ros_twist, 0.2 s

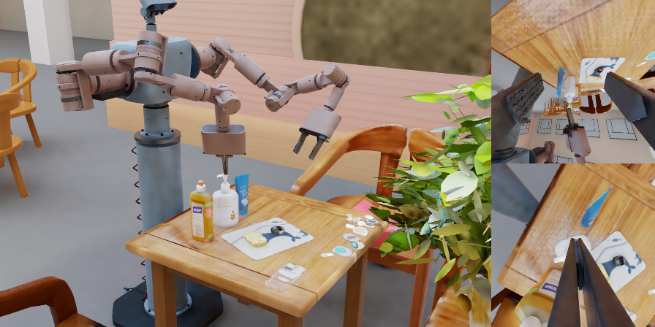R 365 -46 215, -16 29 -94, 87 50 0, 0. L 515 270 218, -20 -57 -80, 94 -34 1, 82. Camera 1412 -1486 888, -52 78 -34, 83 56 0

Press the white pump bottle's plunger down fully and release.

right_twist: {linear: {x: 0.009, y: -0.036, z: 0.118}, angular: {x: 0.00, y: 0.00, z: 0.00}}
right_gripper: {position: 0.000}
left_twist: {linear: {x: 0.000, y: 0.000, z: 0.000}, angular: {x: 0.00, y: 0.00, z: 0.00}}
left_gripper: {position: 0.082}
